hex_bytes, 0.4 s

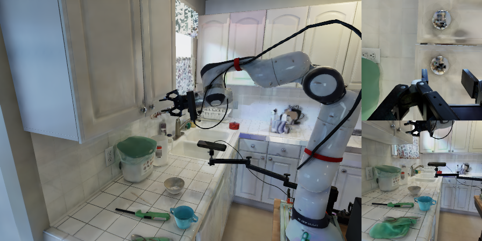R -95 206 1023, -98 18 13, -17 -98 3, 51. Camera 736, 0 27 96, 100 0 0

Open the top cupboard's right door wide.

7FA7F99DB80080080067C
